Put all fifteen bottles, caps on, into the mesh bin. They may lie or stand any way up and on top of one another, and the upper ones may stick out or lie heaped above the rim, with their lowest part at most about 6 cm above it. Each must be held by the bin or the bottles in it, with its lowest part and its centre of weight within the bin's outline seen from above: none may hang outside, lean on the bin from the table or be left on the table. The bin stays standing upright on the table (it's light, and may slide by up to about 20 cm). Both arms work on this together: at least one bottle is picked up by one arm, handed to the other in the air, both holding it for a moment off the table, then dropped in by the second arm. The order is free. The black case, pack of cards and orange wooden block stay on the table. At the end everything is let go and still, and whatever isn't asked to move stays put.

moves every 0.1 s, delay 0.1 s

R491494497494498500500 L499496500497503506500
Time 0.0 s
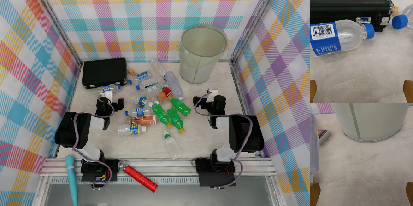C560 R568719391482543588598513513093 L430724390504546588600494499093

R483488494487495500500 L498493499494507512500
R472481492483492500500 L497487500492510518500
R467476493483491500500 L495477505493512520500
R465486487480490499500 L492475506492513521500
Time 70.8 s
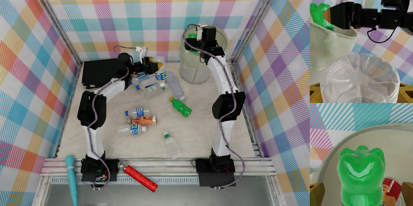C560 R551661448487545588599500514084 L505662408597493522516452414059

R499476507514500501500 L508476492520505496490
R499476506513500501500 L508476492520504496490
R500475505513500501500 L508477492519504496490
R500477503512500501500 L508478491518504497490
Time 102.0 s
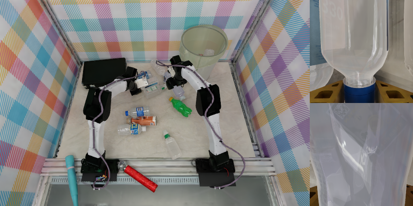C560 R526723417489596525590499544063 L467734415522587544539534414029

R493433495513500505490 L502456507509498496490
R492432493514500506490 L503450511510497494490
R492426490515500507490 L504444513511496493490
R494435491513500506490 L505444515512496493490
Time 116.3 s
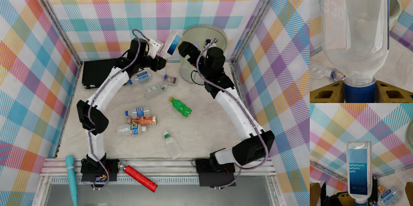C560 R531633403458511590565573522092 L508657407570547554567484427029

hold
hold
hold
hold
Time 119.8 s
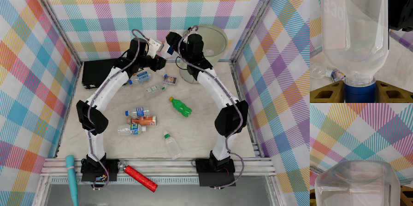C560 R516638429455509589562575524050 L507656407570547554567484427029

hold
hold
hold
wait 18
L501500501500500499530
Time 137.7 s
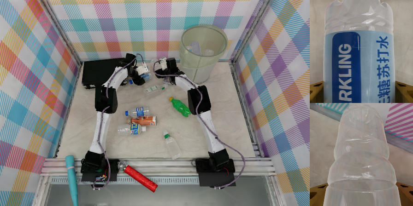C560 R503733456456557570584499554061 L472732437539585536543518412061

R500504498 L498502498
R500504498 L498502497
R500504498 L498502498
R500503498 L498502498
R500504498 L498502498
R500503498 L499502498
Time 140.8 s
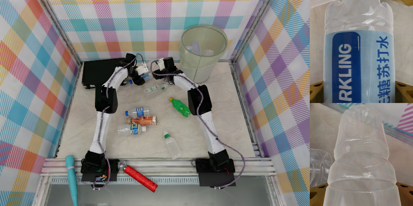C560 R499728448455562564582501557061 L472732437538585536543518412061

R502423509513502506490
R501424513514502507490
R501430513514502506490
R499418507514501506490
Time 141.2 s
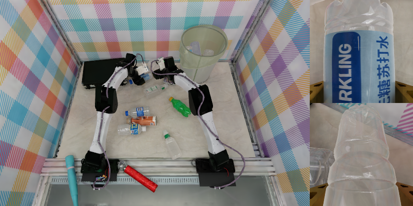C560 R499726447455562564582501557061 L472732437538585536543518412061

R499418508514501507490
R499423508514501506490
R498424502513501506490
R498436501510501505490
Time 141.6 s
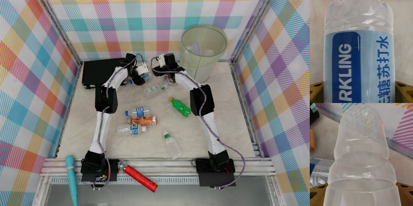C560 R498715447453558567582500557061 L472732437538585536543518412061

R499422493510501505490 L501485501503499499490
R500427496510501505490 L501485501503499499490
R502411491511502505490 L501471502505499498490
R503423495511502505490 L501470504505499498490
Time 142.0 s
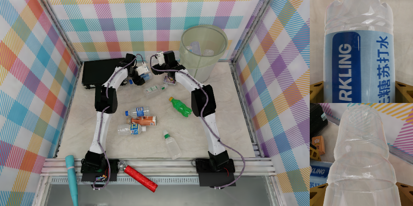C560 R497706444452556567581499558061 L472732437539585537543519412061

R507416491510503505490 L503457502505497495490
R507430494509503505490 L503457502505497495490
R510421490509503505490 L505444500506496493490
R515408488510504506490 L509431497506493488490
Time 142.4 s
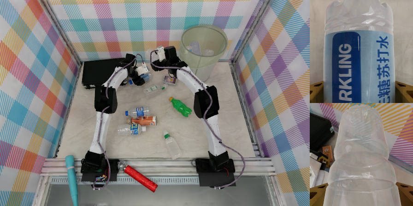C560 R497695441452554569581498558061 L472732436538585536544517412061

R514417491510504506490 L510431499506493489490
R511425496510504506490 L511433504508495489490
R514415495512504506490 L515424505510494486490
R513427497511504506490 L516427506510495487490
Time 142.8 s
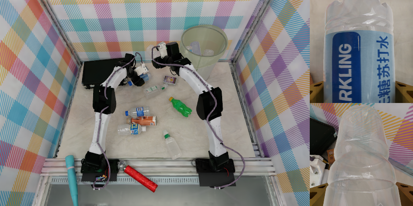C560 R500684438453554569582498557061 L471729432538586533551511415061

R512433497510504506490 L516428507511497488490
R521417496512505507490 L522419504511496485490
R520422498512505507490 L521424503511497485490
R518427499513505507490 L520427504511498487490
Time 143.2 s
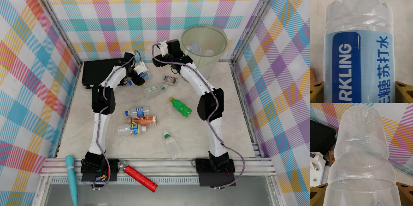C560 R501679436453554569582499557061 L472725432539585534555508417061

R525414496514506507490 L524420500510497484490
R524423498513506507490 L523426501510497485490
R522430500512506506490 L521430502510498486490
R534421500514508507490 L524422497509497484490
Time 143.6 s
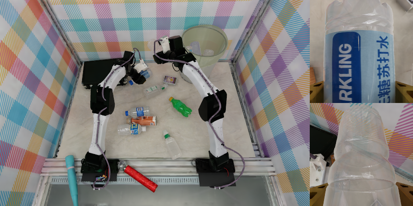C560 R502671434453552572583498556061 L474720430542584535558505419061

R531428501513507507490 L522427499509498485490
R528432501512507506490 L520431499510499487490
R536419499515508507490 L524423495509497484490
R530424498514507507490 L522428496509498486490
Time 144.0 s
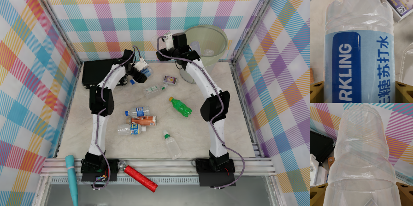C560 R507666435455550574585497553061 L475716429545582536561501421061

R527433498513506507490 L521431499510499487490
R536427499515508507490 L524423495509498484490
R531433499514508506490 L521427496508498485490
R527437499513507506490 L519429497509499486490
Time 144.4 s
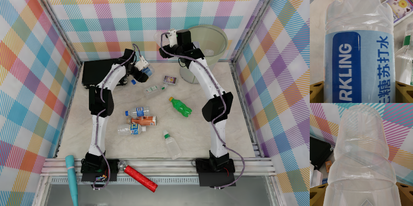C560 R512660435457548577586497550061 L478712427547581535564496424061

R535430499514509507490 L523421492508498484490
R531434498514507507490 L522425494509498485490
R528437498514507506490 L520427496510499486490
R536432498516508507490 L524421492509499484490
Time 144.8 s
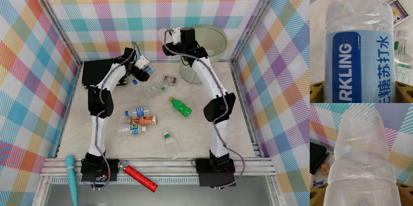C560 R517657436460546579588497547061 L480707425550579536566492426061

R530437498515507506490 L521427494508499485490
R539434500516509507490 L525420489507498483490
R534440500515508506490 L522422492508499484490
R527445500514507506490 L520423495510499485490
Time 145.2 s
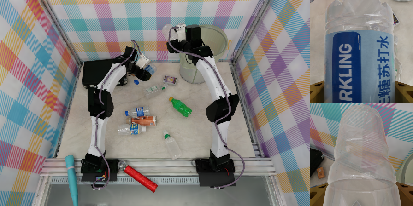C560 R523651437463543582590497543061 L483704422553578533569484429061

R519448498514505506490 L516426498512500487490
R514450497513504505490 L514429501513501488490
R516449498514504505490 L515429500513501488490
R516448498514504505490 L514430500514501489490
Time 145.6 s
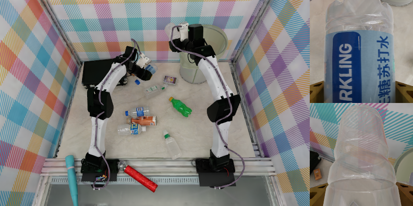C560 R524651437464543583591497542061 L484703422554577533569481430061

R528446501516507506490 L519422494511499486490
R526452502515507506490 L518430495510500487490
R536453506516509506490 L523427490506498485490
R529458505514507505490 L519435491506499487490
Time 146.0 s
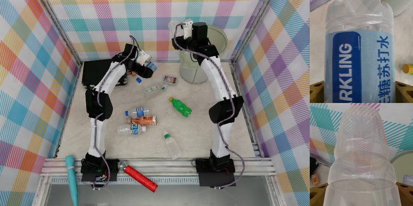C560 R529646437466537586593496538061 L487694420558574535569478431061

R535460508516509505490 L521430486504498484490
R541460509517510505490 L523426482502497482490
R534461506516509505490 L519430485504498484490
R538458509518510505490 L521426484504498482490
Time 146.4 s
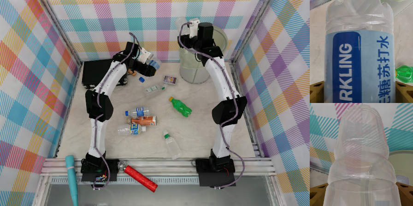C560 R539646440472533590595496531061 L492688417563570533570469436061

R540458510520510505490 L523424482504497480490
R532459506519508505490 L518431485505498483490
R537461509520509505490 L520430484505498481490
R540461510522510505490 L522431484504498479490
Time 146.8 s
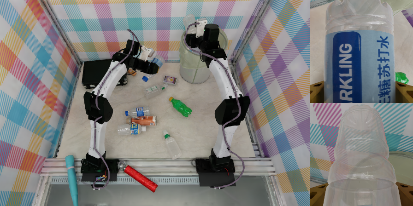C560 R548646444479526594597496523061 L496679413569565533568457441061

R544465512524511505490 L524433485502497477490
R548467513525512505490 L525433485502497476490
R536462508523509504490 L520441489504499481490
R531460507524508504490 L517443490504499482490
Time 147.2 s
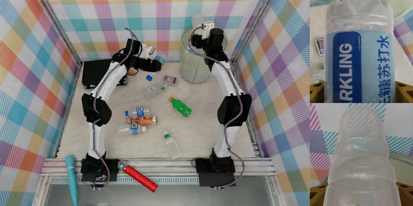C560 R559649449487516598599496514061 L502672409575558532565444448061

R527462507524507503490 L515445492505499482490
R527471507522507503490 L514445492505499482490
R524474505518506503490 L512447492507500485490
R522478506517506503528 L512447493508501485490
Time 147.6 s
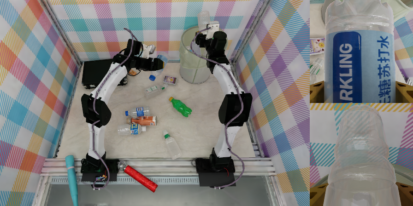C560 R564646451491503600600496509064 L504670409579553532562437454061

R519483506516505503528 L510449493508501486490
R517490507515505503520 L509450492508501487490
R517497507512504502500 L509451492508502487490
R517500508511504502500 L509451492509502488490
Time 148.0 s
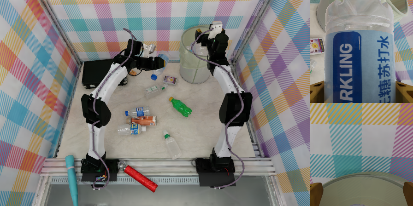C560 R566644451493494600600497507087 L505669409580551532560433456061

R517502509510504502500 L508451492509502488490
R517503509510504502500 L508452492509502488490
R516502508509504502500 L507452492510502489490
R514501506507504502500 L506452492510502490490
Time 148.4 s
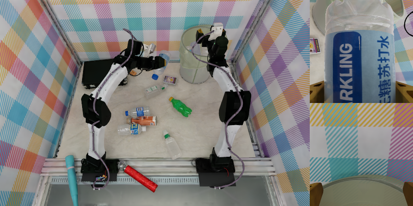C560 R568646452495489599600497505087 L506669409582548531557429459061

R513498504506503502500 L506452492511502490490
R512498504505503502500 L505453492511502491490
R511499504504503502500 L505453492512502491490
R511500504504503501500 L505453492512503492490
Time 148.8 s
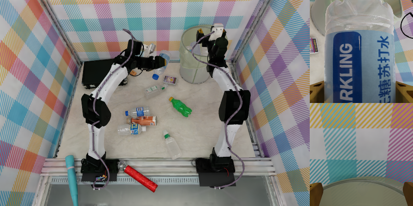C560 R568645453495486599600498504087 L507668409583547531556428459061

R511501504504503501500 L504457493511503493490
R509502504503502501500 L503469496509502494490
R506502503 L502482500506500497490
R502500501 L501493503503500499490
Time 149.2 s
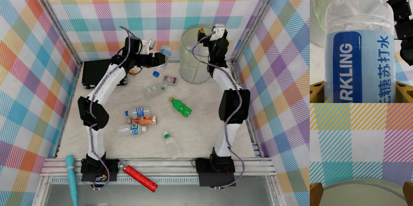C560 R571646454498484599600499502087 L508656406586538533550429451061

L500501503
R499498499 L500503502
L500504502
L500505502
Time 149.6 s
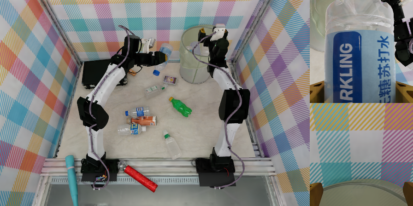C560 R571645454498483598600499502087 L508656406586537534550429450061

L500504502
L500505502
L500506502
L500508502
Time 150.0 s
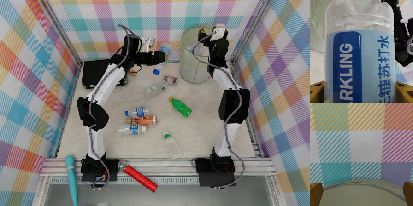C560 R571645454498483598600499502087 L508654406587537534550430449061

L500508502
L500508502
L500508502
L500508502
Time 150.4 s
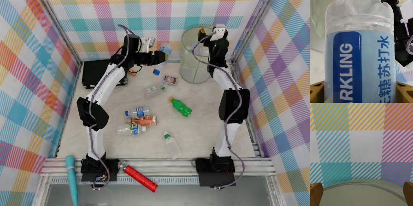C560 R571645454498483599600499502087 L508655406586537534550429450061

L500507502
L500504502
L500503501
hold
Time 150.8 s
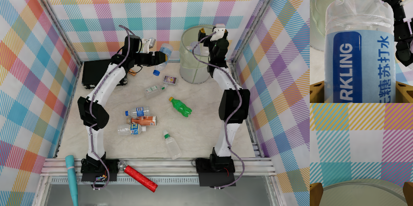C560 R571645454498483599600499502087 L508656407586538533550429451061

hold
hold
R497498490495495504500
R494497479490490508500
R489494469486486512500
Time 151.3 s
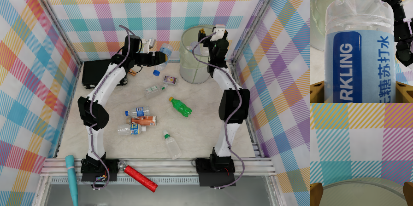C560 R570650452495491599600503505087 L508656407586538533550429451061

R485482462486483514500
R479475459486482515500
R474482459484481516500
R471494461481481516500
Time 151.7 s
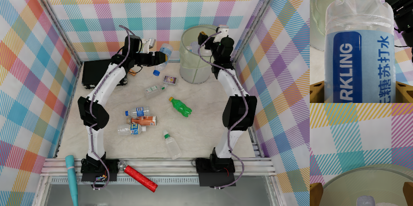C560 R567643443484499599597516516087 L508656407586538533551429451061

R469501462478482516500
R467503462478482516500
R465499460479482516500
R463490459481482517505
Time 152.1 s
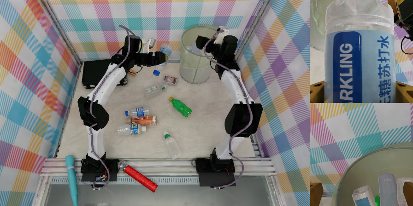C560 R559648433467519593590538524088 L508656407586538534551429451061

R460483457483481518505
R458477457485481519500
R457476457485481519500
R458476458485481519500
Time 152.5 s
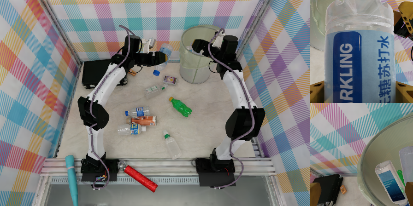C560 R550648424451528583578557527091 L508657407586538534551429451061

R459477458485482518500
R460478459484482518500
R463478461484483517500
R471477467489486514500
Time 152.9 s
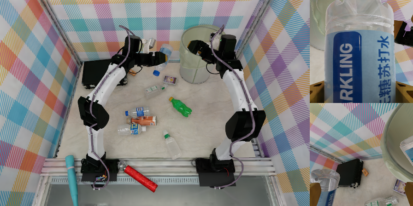C560 R542647417438532572565572525091 L508657407586539533551429451061

R474480471490487512500
R476483474490488511500
R476482476491489510500
R478482479492489509500
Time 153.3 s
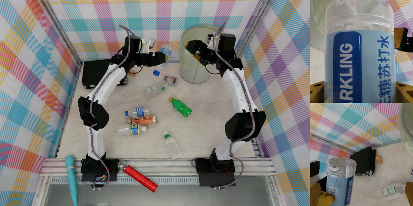C560 R537645412430532564556580521091 L508657407586539533551429451061

R480487482492490509500
R481490485491490509500
R481495488490490508500
R481496490489490508500
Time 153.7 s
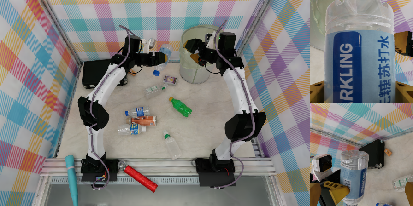C560 R534643409424531558549585518091 L508657407586539533551429451061

R483496490490491507500
R486497491493492506500
R488496491496494504500
R490495492498494503500
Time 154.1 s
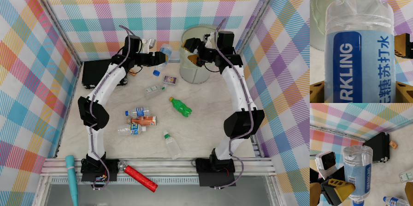C560 R532643409421531553544589514091 L508657407586538533551429451061

R491495493498495502500
R491495493499495502500
R491495494499495502500
R492495495499496502500
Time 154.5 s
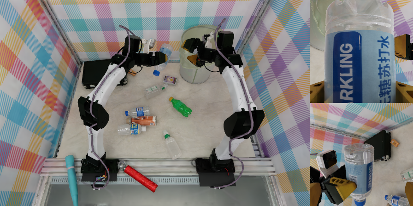C560 R530643407420531551543589514091 L508657407586538533551429451061

R495497497499497501500
R498499498
hold
hold
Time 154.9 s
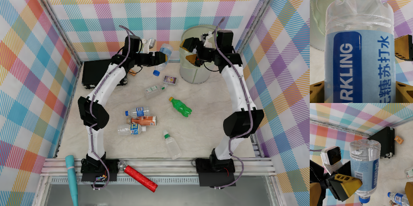C560 R529642407418531549542590514091 L508657407586538533551429451061

hold
hold
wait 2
R489504508501502500500
R478509515500503500500
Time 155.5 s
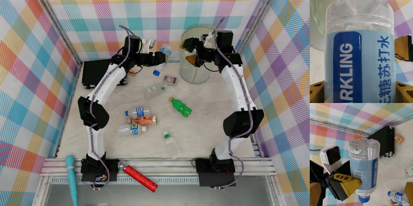C560 R529642407418531548542590513091 L508657407586538533551429451061

R469513523500505500500
R469515529501508500500
R483507526503509500500
R488501526505508501500
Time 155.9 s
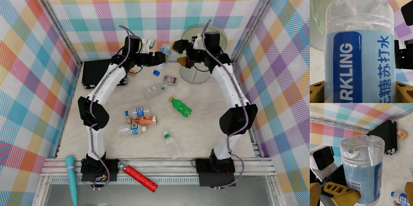C560 R516649410417533546542590509091 L508657407586538533551429451061

R489499525506507501500
R486500525505506501500
R489499520505505500500
R492496517505504500500
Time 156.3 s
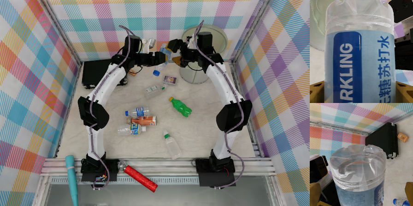C560 R511652414418533547541591508091 L508657407586538533551429451061

R495493516506504500500
R495493516506503500500
R494496515506503500500
R494497514505503500500
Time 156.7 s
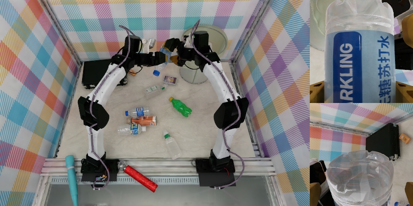C560 R509651417418533547541591509091 L508657407586538533551429451061

R495498514505503500500
R494496514505503500500
R495496514505503500500
R498495512505503500485
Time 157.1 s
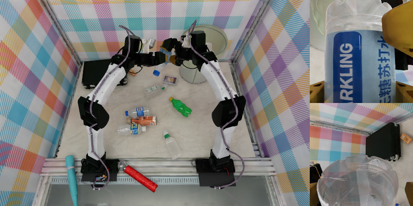C560 R506653418417533546541591510091 L508657407586538533551429451061

R500495510505503500485
R502495509505504500492
R502494509504504500500
R502494509504504500500
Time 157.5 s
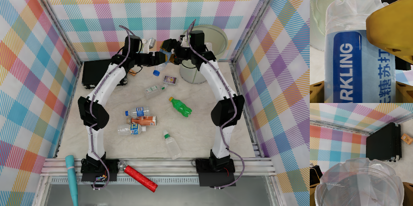C560 R506653419417532545541591510077 L508657407586538533551429451061

R502494509505504500500
R502496508504503500460
R501497506503502500460
R500498502502501501476
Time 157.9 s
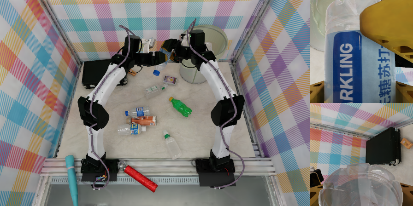C560 R507652420418532548542590511061 L508657407586538534551430450061

R500498502501500501477
R500499501501500501477
R500499501
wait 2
L500501498
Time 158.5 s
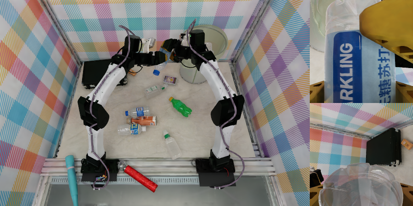C560 R506651420418531549541590512061 L508656408586538535551430450061

L500501498
L500501498
L500501497
L501501497
